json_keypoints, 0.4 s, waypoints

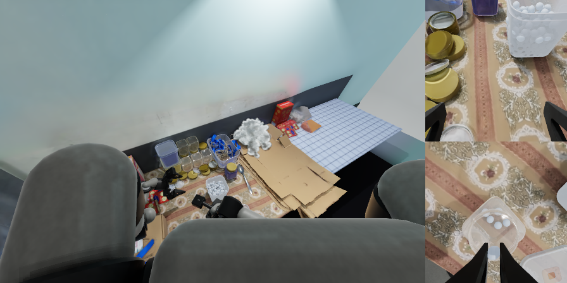R 280 68 109, 14 26 -96, 89 -45 1, 10. L 449 227 90, 27 -81 -52, -95 -31 0, 89. Base. Camera 67 59 804, 69 1 -72, 0 -100 -1
{"right": {"points": [263.4, 36.9, 224.2, 266.7, 74.8, 109.4, 293.9, 61.0, 109.6]}, "left": {"points": [417.0, 323.6, 152.9, 397.3, 209.5, 89.9, 500.8, 243.8, 89.9]}, "base": [0.0, 0.0, 0.000]}

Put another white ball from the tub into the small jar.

{"right": {"points": [264.7, 43.1, 215.0, 268.4, 81.5, 100.5, 293.8, 68.7, 100.6]}, "left": {"points": [416.9, 323.7, 152.8, 397.0, 209.4, 89.9, 501.1, 243.9, 90.0]}, "base": [-0.1, 0.0, 0.000]}
